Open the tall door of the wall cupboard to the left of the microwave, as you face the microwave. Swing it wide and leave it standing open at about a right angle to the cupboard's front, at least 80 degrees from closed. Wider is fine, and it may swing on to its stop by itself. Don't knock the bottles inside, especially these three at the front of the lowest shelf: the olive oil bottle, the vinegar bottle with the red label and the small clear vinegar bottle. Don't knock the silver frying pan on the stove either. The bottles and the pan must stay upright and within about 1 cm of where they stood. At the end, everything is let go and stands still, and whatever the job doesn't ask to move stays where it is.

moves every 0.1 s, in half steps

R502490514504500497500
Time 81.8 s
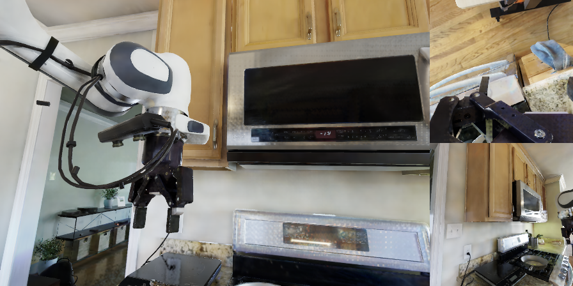C490 R472524343500599486421508561088e386447269

R505478527509498496500
R512452562518496491493
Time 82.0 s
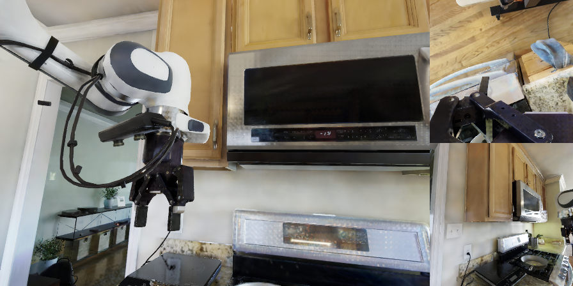C490 R473523344501599488421508561087e386447269

R515428592527494487493
R515410613533492483490
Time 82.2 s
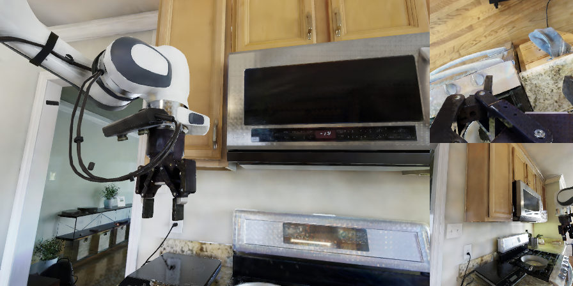C490 R474518351505600494420507560080e386447269

R515402622536492482500
R515402622536492482492
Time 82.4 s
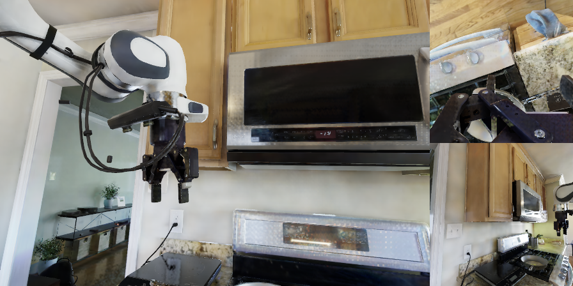C490 R475510359510599504419506558075e387447269

R515402622538494483500
R517404622537494485492
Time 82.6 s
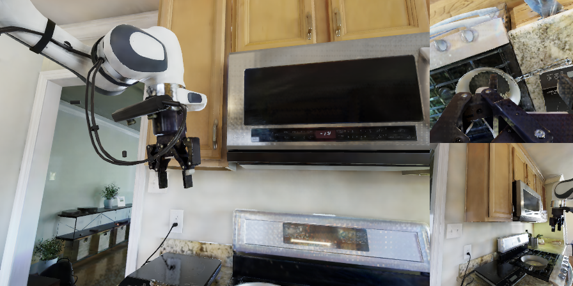C490 R476503368515598513418505557071e387447269

R519404623537494485500
R521406624535494484492
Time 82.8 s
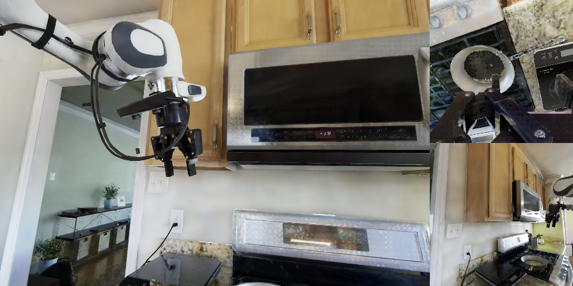C490 R478496376519596523417503556066e389447269

R521406624535494484495
R520406626535494484492
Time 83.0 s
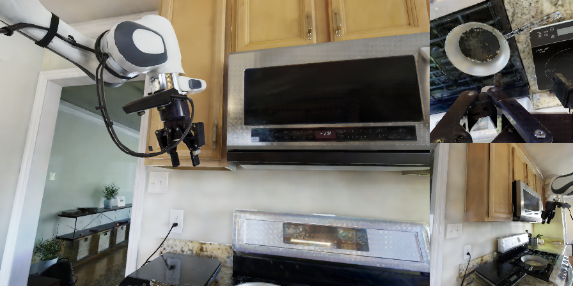C490 R479489385523592532416502554061e390446271

R520404626535492484495
R520404626535492484492
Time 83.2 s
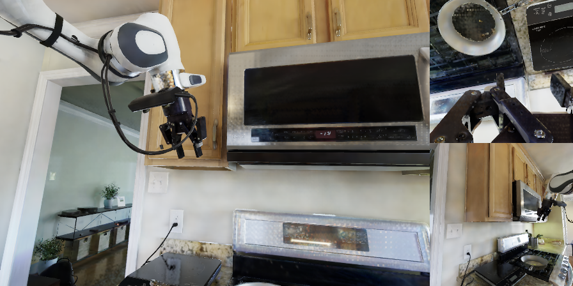C490 R481482394527588540415502552056e392445273

R520404626537492485495
R522404627537492485492
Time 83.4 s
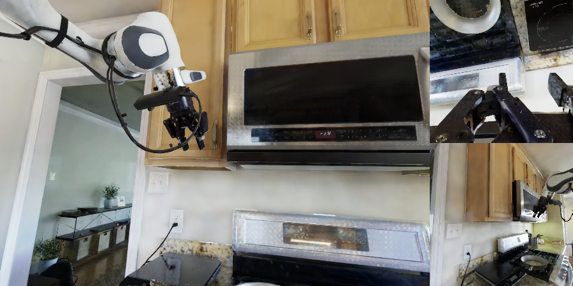C490 R482475403529582549414501551052e393445275

R523404625535492484495
R523402625535490484492
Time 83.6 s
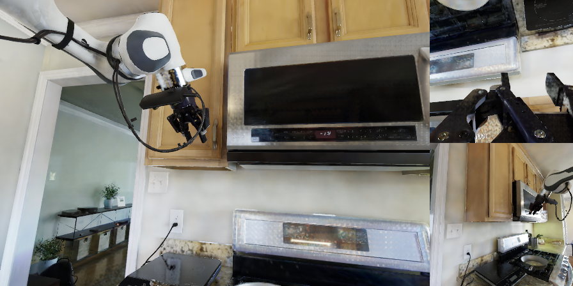C490 R483468411532576556413500550047e395444279

R523402625536490482495
R524400626534490481492
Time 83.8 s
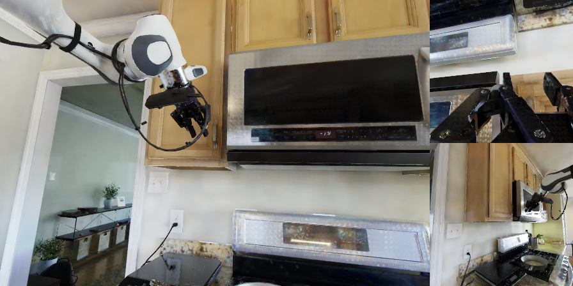C490 R485461420534569564412499548042e398443282

R524402626534490481495
R522418605528490485495
